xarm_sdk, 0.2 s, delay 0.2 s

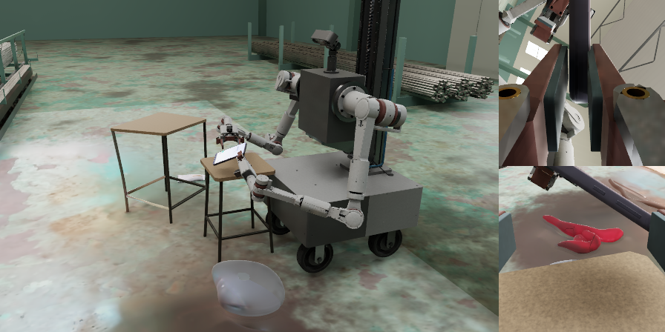R 409 -155 535, 24 96 -17, 97 -24 -1, 68. L 412 -1 542, -13 -97 18, 57 8 82, 10. Camera 983 1679 1142, -32 -88 -34, -94 34 0
right.set_servo_cartesian([409.1, -155.2, 534.8, -176.4, -80.0, 72.3])
right.set_gripper_position(742)
left.set_servo_cartesian([412.4, -1.2, 542.1, 77.3, 33.2, -14.6])
left.set_gripper_position(111)

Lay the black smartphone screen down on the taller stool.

right.set_servo_cartesian([413.2, -160.6, 541.9, -175.8, -81.7, 73.5])
right.set_gripper_position(740)
left.set_servo_cartesian([416.1, 1.3, 561.5, 70.7, 41.8, -22.0])
left.set_gripper_position(0)
